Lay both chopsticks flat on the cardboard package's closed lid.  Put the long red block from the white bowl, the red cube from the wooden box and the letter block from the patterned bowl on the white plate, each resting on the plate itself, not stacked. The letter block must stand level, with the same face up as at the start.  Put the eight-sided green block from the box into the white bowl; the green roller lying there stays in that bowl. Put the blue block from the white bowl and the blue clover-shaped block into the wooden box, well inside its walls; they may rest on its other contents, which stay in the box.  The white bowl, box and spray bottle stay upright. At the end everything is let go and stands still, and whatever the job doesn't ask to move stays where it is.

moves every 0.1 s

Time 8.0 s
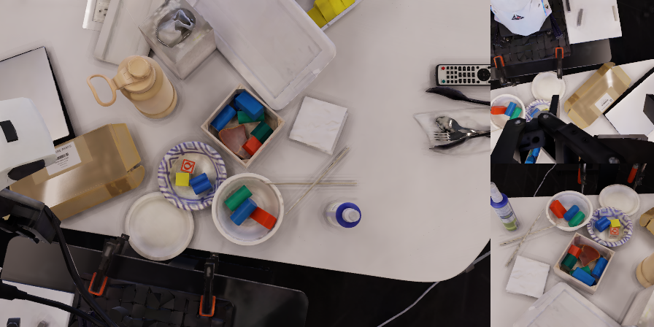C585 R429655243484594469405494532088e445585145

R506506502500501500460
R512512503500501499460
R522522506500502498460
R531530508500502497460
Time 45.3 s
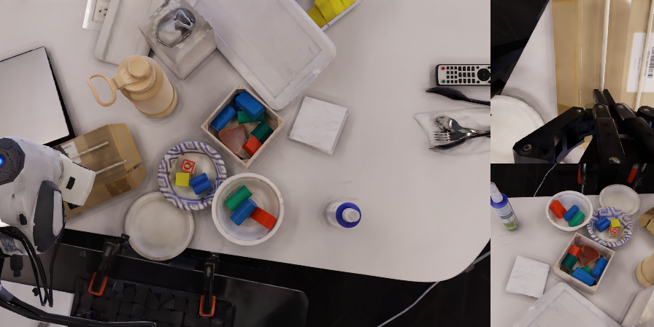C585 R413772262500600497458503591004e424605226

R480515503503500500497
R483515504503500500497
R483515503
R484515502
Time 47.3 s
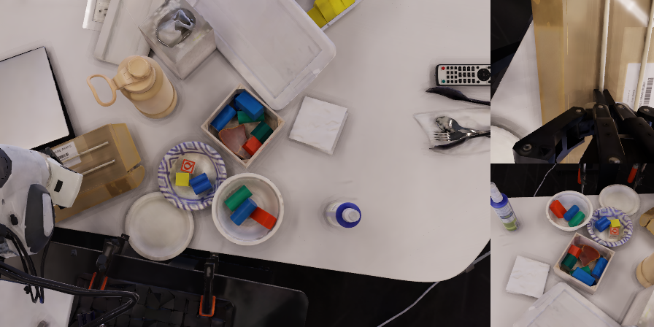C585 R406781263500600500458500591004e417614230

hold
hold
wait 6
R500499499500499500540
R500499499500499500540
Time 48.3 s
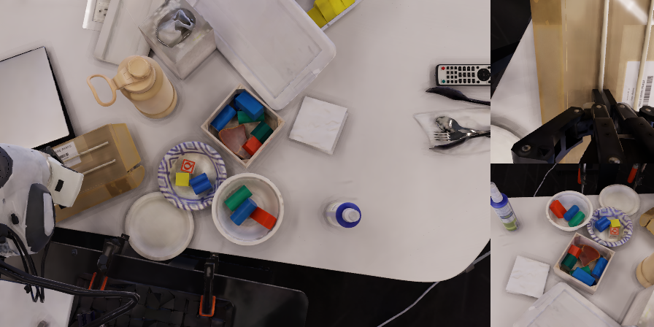C585 R406781263500600500459500591011e417614230

R500499499500499500540
R500499499500499500540
R500499499500499500540
R500499499500499500540
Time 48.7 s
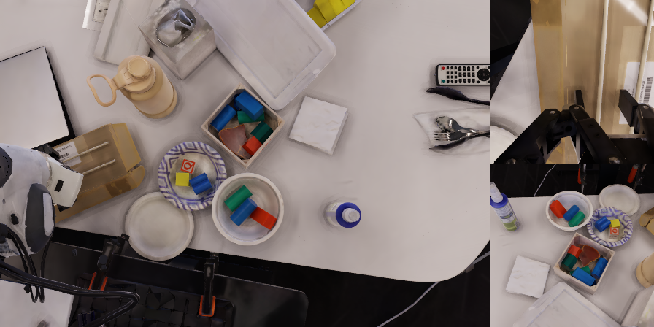C585 R406781263500600500458500591047e417614230

R501499499500499500540
R501499499500499500532
R501499499500499500523
R501499499500499500514
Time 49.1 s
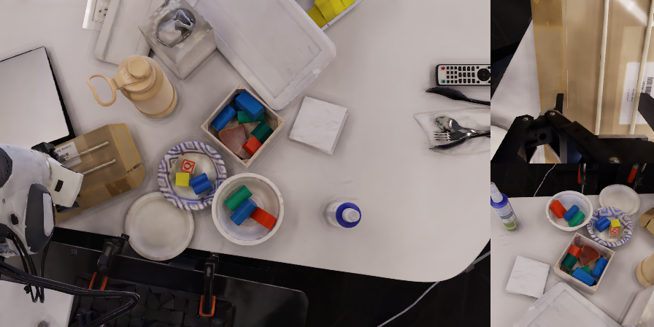C585 R406781263500600500458500591079e417614230

R501499500500500500505
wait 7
R505494499500501499500
R510487498500502499500
R524484496501507499500
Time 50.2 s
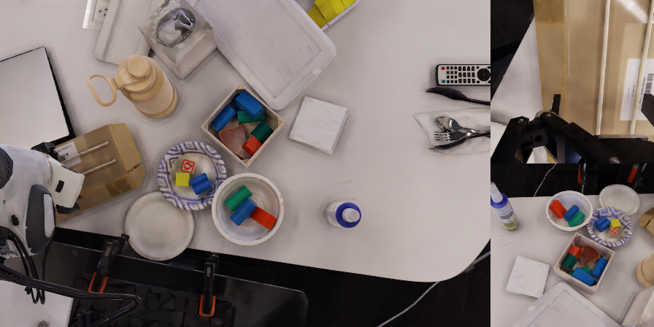C585 R407779263500600500459500591085e418612230

R536483494501511498500
R546486492501514497500
R550489491501516497500
R550492491501517497500
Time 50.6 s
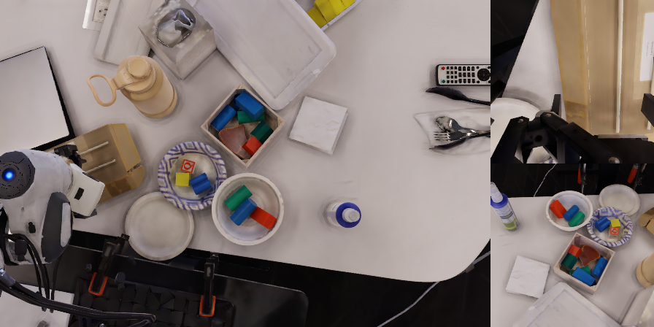C585 R420776261502600501469500595085e424608229

R549494491501517497500
R549496492501518497500
R548497493501518497500
R536498495501515498500
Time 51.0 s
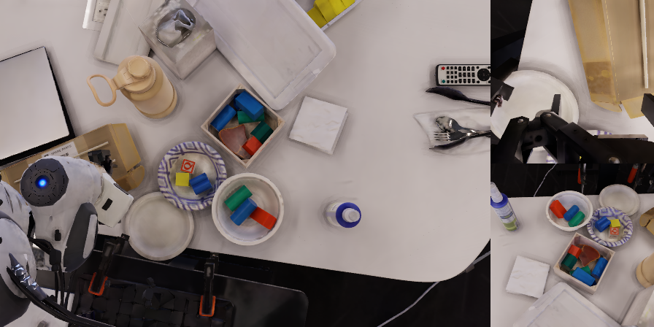C585 R435775258505600500483500599085e431607230

R537498497500515498500
R539498499500516498500
R544498501501517497500
R536499501501514498500
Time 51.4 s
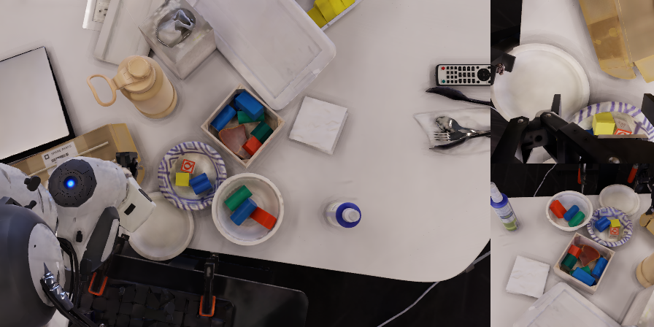C585 R447774258507600500495501600085e437607232

R537499504501514498500
R539500507500515497500
R545500510500517497500
R535500511500514498500
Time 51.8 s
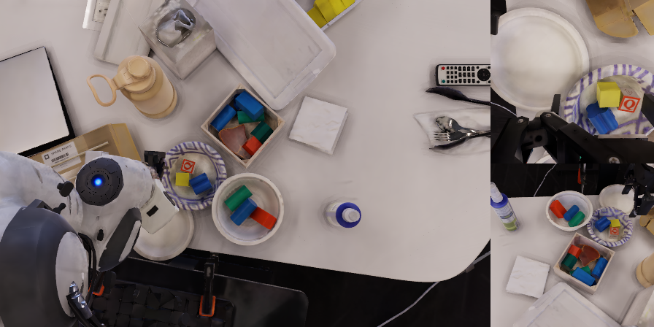C585 R459774258510600500507500600085e442607233

R534501514499515499500
R535503518499516499500
R539503521499517498500
R531504519499515499500
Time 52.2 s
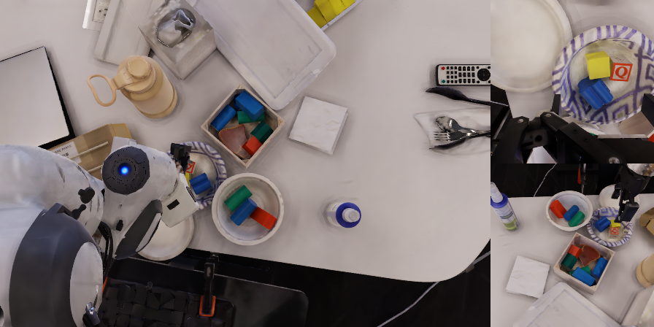C585 R470773262512599499519499598085e445607233

R532505522498515499500
R533507525498516499500
R537508530498517498500
R530509526498514497500
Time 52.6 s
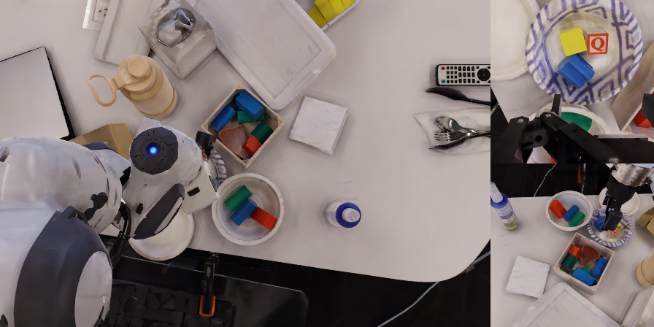C585 R481772268512599497532499595085e446608234

R530511528498514497500
R530511530497515497500
R534511534497517496500
R528511530498514497500
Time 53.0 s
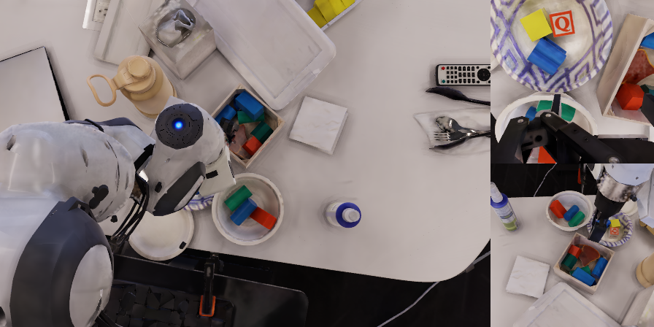C585 R489772273512599494542500591085e446610236

R528511531498513496500
R525512528498512497500
R525511527498512497500
R522510526498511497500
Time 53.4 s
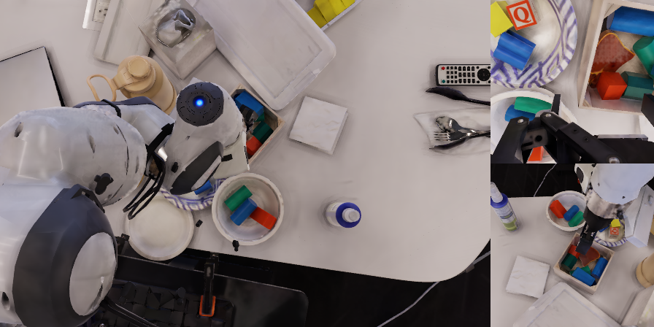C585 R498773280513599492553500585085e446615239

R518510523498510497500
R515510521498508497500
R511510518498507498500
R509510516498506498500
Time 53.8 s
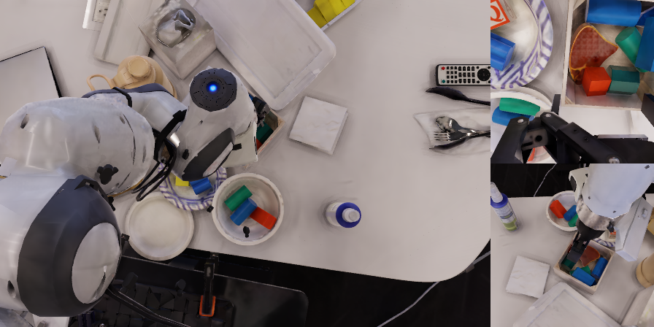C585 R502774284514599490558500582085e446618241

R508510515498505498500
R508510515499505498500
R509509515499505498500
R508509514499505498500
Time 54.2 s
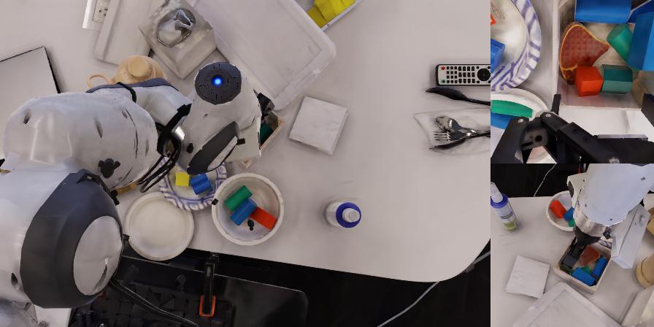C585 R504774286514598489560500580085e446620243

R506508512499504499500
R503507510499504499500
R502507509499503499500
R501506508499503499500
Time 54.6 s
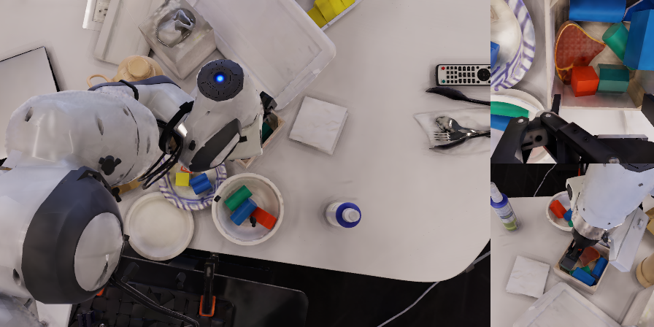C585 R505775287515598489560500580085e446621243

R501506508499503499500
R501505507
R500504505
R499502503
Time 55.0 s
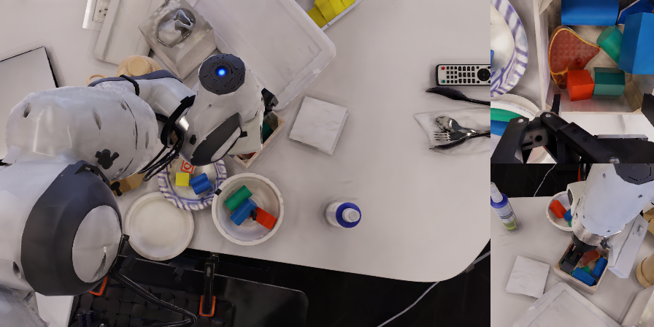C585 R505776289515598488562500578085e445623245

hold
hold
R500498499
R501498498
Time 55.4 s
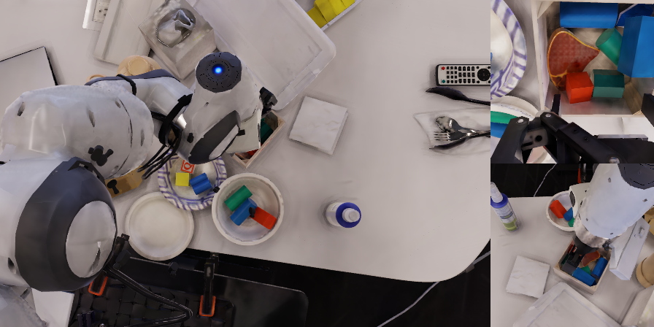C585 R505777289516598488562500578085e444624245

R500498498
hold
R499499499
R499499499
R499499499
R499499499
R500505501
R501511503
R502517503
R503521503
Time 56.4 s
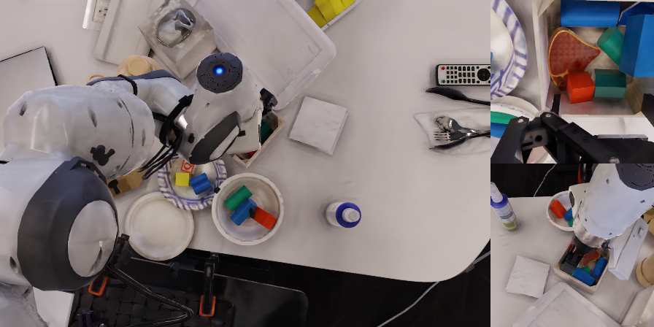C585 R505778289515598487563501578085e444625245

R505523503
R506522504
R506520505
R506518506
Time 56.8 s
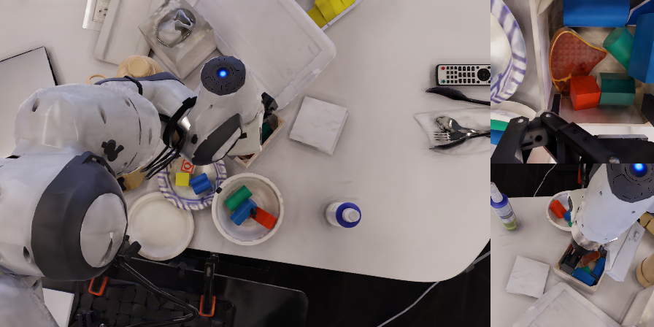C585 R505782287514598486564502577085e446627247

R505516505
R504515504
R504513504502498499500
R504511505502498499500
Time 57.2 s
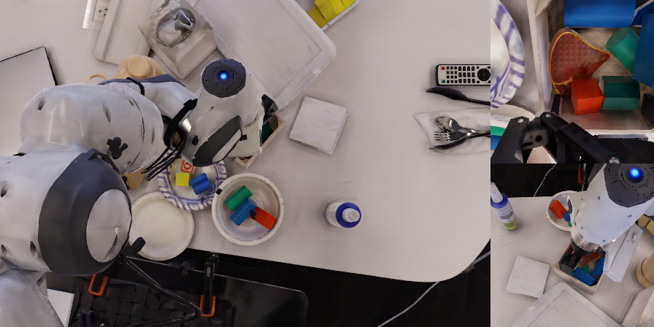C585 R505784287514598486564502577085e446629248

R504509505502498499500
R504508505502498499500
R504508505503498499500
R504507505503498499500
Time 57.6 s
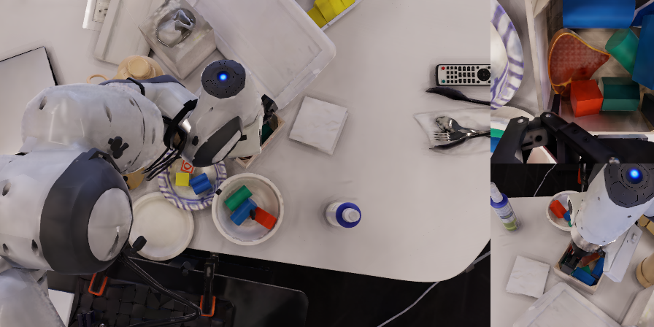C585 R506785287514598486564501577085e446630248

R504507504
R503504503
R502502503
R500500503
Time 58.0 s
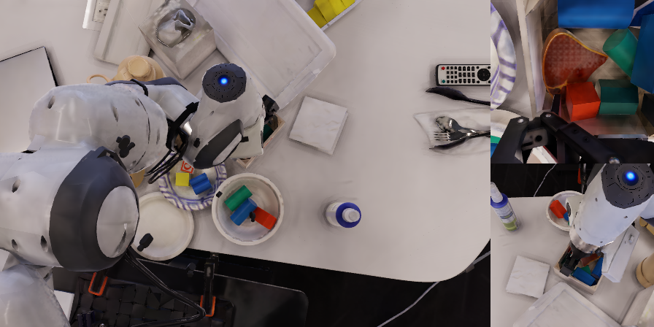C585 R507787288515598488563500578085e448631249

R499499502
hold
hold
hold
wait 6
